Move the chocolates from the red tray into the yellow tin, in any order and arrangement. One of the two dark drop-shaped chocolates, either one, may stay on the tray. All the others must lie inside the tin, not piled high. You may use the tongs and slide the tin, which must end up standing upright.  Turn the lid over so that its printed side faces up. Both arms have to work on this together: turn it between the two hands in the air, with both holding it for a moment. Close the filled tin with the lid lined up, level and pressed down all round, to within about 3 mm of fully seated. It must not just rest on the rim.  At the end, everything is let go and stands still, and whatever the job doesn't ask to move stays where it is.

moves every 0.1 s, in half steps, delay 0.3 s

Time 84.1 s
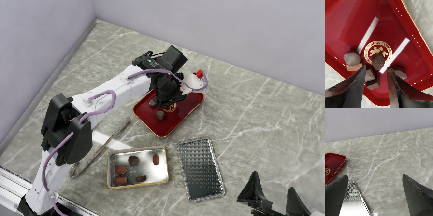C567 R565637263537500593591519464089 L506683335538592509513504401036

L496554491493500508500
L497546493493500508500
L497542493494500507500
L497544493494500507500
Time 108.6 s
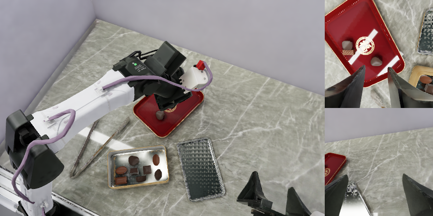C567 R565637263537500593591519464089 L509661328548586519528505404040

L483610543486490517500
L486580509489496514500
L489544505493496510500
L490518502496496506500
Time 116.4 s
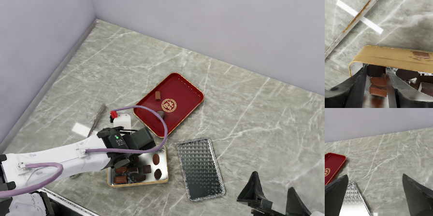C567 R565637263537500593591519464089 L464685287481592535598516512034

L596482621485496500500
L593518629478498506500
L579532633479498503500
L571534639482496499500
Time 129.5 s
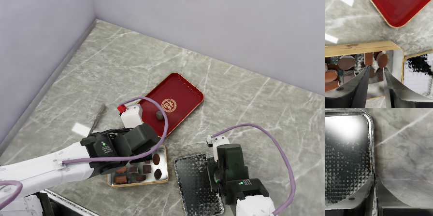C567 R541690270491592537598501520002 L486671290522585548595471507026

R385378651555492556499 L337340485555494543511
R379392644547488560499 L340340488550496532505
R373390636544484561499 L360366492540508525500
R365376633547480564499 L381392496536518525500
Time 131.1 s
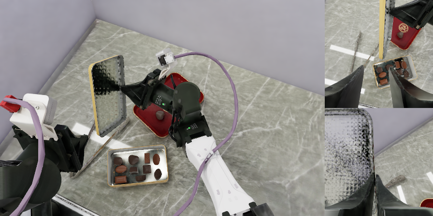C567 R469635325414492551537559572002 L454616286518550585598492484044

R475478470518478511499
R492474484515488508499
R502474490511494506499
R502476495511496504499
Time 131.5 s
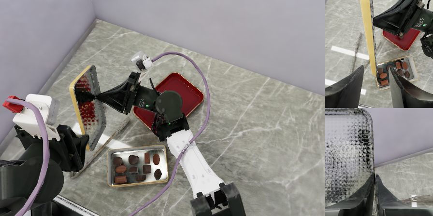C567 R455635318406476525508553584002 L454616286518549585598492484044

R504480498508498503499
R502484499508498503499
R503488501508500503499
R503494501
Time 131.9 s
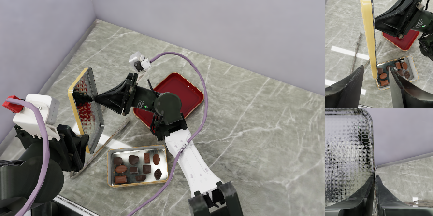C567 R455633316406473521504551586002 L454616286518549585598492484044

R502502504
R502506504
R501504502
hold
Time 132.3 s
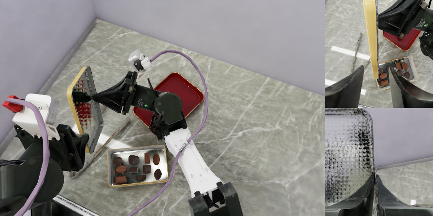C567 R455631316406471519503548588002 L454616286517549585598492484044

hold
hold
L508508507499506498500
L518518516498512496500
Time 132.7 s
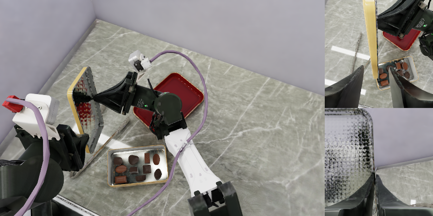C567 R455632316406471519503548588002 L454616286517549585598492484044

L521520521497512495495
L528516522498514492495
L523506525500510491493
L514504526501504493500
L512498516501504493489
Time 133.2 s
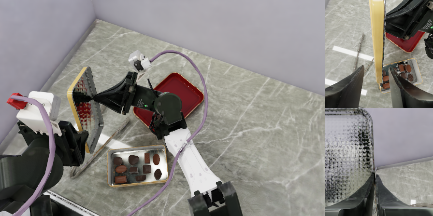C567 R455632316406471519503548588002 L453619289516549586599493485041

L516496506499506494491
L519496498497508495494
L514496498498508496500
L514496498498506496500
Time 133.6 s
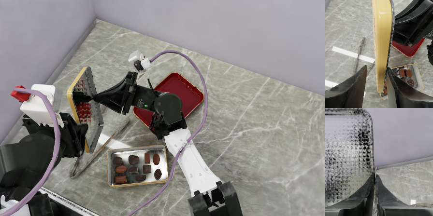C567 R455632316406471519503548588002 L453620293515548586599492487031

L514496498498506496500
L512498497498506496472
L510498498498506496472
L508498498499504498483
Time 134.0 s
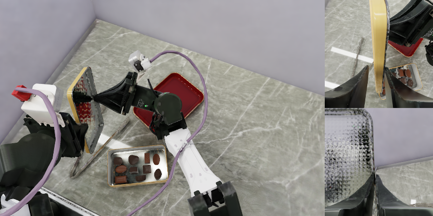C567 R455632316406471519503548587002 L453620294516548586599491486028

R500496500 L506498499499504498485
R500496500 L505498497499502498485
L505498497499502498485
R500496500 L505498497
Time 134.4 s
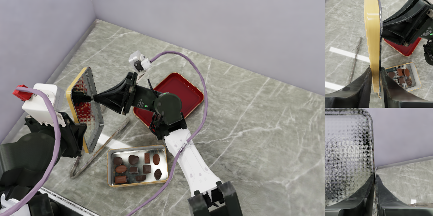C567 R455632316406471519503549587002 L454620293518549586598491485016

L505498497
R500496500 L504496498
L504496500
L503496501
L503496501
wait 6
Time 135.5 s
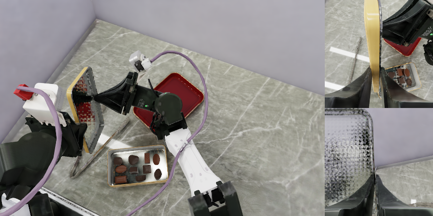C567 R455632316406471520503549587002 L454620294518549586598491485016

hold
R499498498500500500517
R499498498499498498517
R532502492499498498515
R560506483
R612524494498516481500 L507520497500502524490
R654534508499532465500 L514538496500502548490
R688530512499552450494 L530560488501508574490
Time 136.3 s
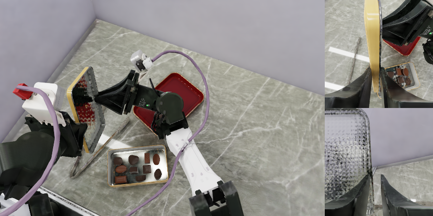C567 R456633316406472520504549587017 L455620293519549585598490484015

R711532517500566443494 L527576483506510594490
R672548500502564433492 L522576476514514602490
R621564486503554426500 L519568474520518605490
R552558483509536421500 L515552471530522603490
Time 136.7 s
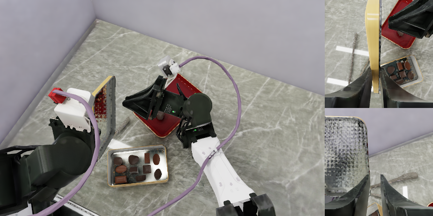C567 R478636316407488535525551583015 L463626291518555582597505475014

R508550483512524417500 L517540470536526600490
R494544478512514422500 L518536467541530598490
R495530476512508426500 L521532468545534596490
R502518477511502447493 L521540470546534595490
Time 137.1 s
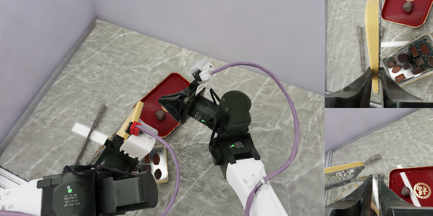C567 R498634315420511560560532574008 L474640283506559581580546462015

R503508483507498464492 L520546473548534594490
R503506492504498480500 L514554483543528588490
R500506496501498488500 L506560493538524582490
R497502499502498495500 L489550510529514564490
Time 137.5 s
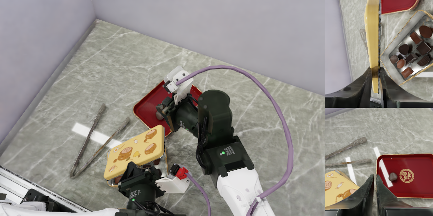C567 R496638311429532563568507573002 L482653273499550586548576456014

R496496500 L478538519524508551490
R494492501 L475506523519506537490
R492490502 L477488522518506529490
R492490502 L477478522518506525490
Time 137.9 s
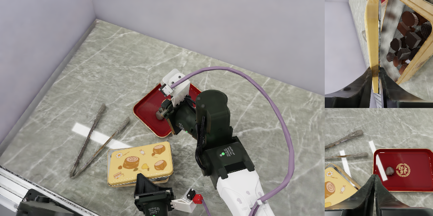C567 R497640310432538563569503573000 L485669269493542590518590460014

R495490503 L477478522518506525490
R496492502 L477478522518506525490
R499496503 L477478522518508525490
R499496503 L479476521517506523490
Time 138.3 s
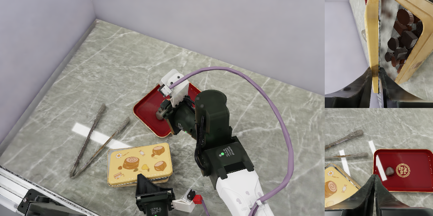C567 R496640310432538562568502573000 L485671269491541591515591460014

R499496503 L480478518515506522490
L487478515512504516490
L491484509508504512490
L495490504503502507490
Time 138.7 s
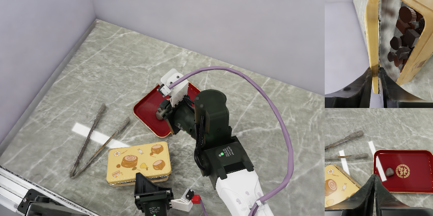C567 R496639310431537563568502573000 L484671270491537592510593463014

L497496499
hold
hold
L501502497
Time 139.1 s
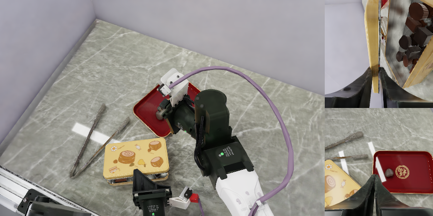C567 R496639310431536563568501573000 L482668272490532594504595468014

L501502497
L501502497
L501502497
L501502497
L501502497
L501502497
R487552506475520498514 L497520503506502495506
R475600514449540495506 L492538510514502491500
R450652512429560489539 L493546508515504493500
R438704504414572480531 L499546503512504492500
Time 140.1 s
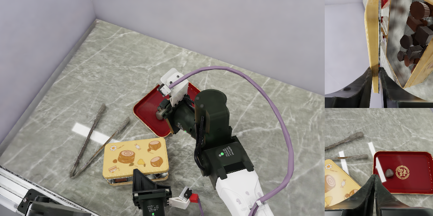C567 R496638310431536563568502573000 L482668272490532594503595468014

R450714488416586471540 L507538492507502490500
R470694479426596459522 L508530483502500490500
R491634476451594457516 L511522477501500493500
R502584479472586458505 L517514470
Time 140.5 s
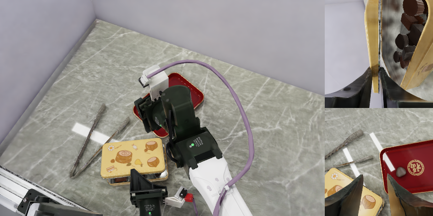C567 R484651313445552565581515557041 L480673273490528595500596472015

R511564482482560466500 L514510474
R513562490487538473500 L506510480
R524564491488524479500 L498506490
R530564493487518482500 L498504492
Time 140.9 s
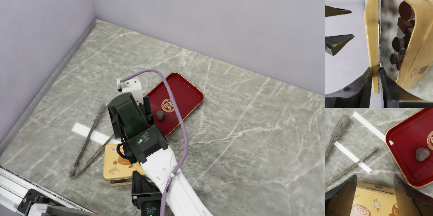C567 R473665311475572565596511525059 L481675271492526596502597474015

R532556492488514484500 L499504494
R528548494491512486500 L499504494
R524544495491510486500 L500504496
R523544494492510488500 L498504496
